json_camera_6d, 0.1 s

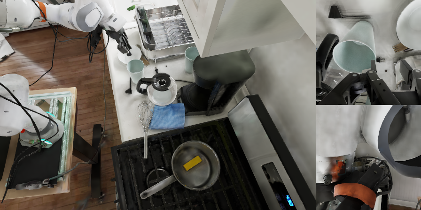R -144 -271 1006, 35 48 81, -9 -84 53, 42. Camera 958, 0 -44 -90
{"arm": {"position": [-0.144, -0.271, 1.006], "rotation": [-0.934, 0.256, 0.249, -0.087, -0.840, 0.535], "gripper": 0.042}}

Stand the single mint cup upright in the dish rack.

{"arm": {"position": [-0.142, -0.264, 1.009], "rotation": [-0.934, 0.256, 0.248, -0.087, -0.838, 0.539], "gripper": 0.042}}
